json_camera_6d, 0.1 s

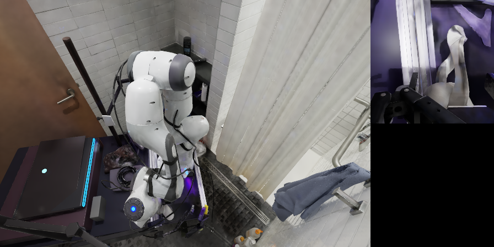R -119 379 872, 13 32 94, 99 -15 -8, 88. Camera 986, 0 -63 -78
{"arm": {"position": [-0.119, 0.379, 0.872], "rotation": [-0.111, -0.937, 0.331, 0.986, -0.146, -0.084], "gripper": 0.088}}

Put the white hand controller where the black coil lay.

{"arm": {"position": [-0.120, 0.383, 0.874], "rotation": [-0.119, -0.933, 0.341, 0.981, -0.163, -0.104], "gripper": 0.088}}
